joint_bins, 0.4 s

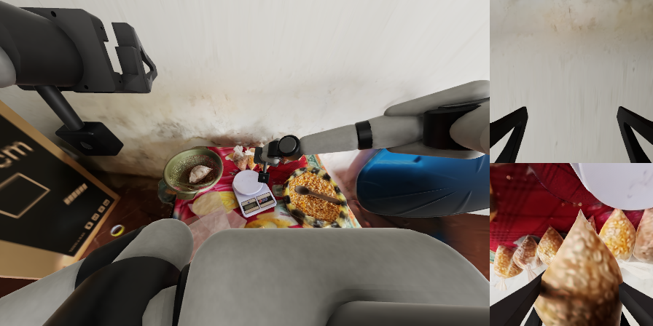R joints -75 32 -94 -104 -56 10 -61, 518 -47 128, 57 -14 -81, 21 98 -2, 53. L joints 41 80 134 -130 9 -64 -73, 319 251 522, 95 1 -33, -1 100 1, 89. Torso joints 549. Base. Camera 62 60 575, 70 -1 -72, -1 -100 1

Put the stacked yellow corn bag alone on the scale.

150 83 122 116 119 185 73 36 128 128 128 128 128 128 128 253 128 128 128 128
